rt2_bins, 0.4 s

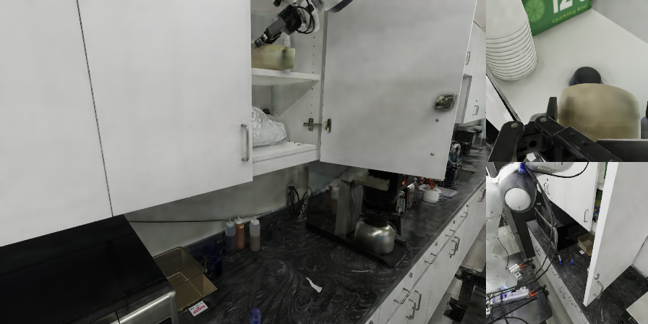R 797 -48 875, 51 64 -58, 78 -63 0, 88. Camera 147 513 685, 77 -59 -23, -61 -79 -2

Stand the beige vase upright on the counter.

0 106 108 123 113 141 107 0
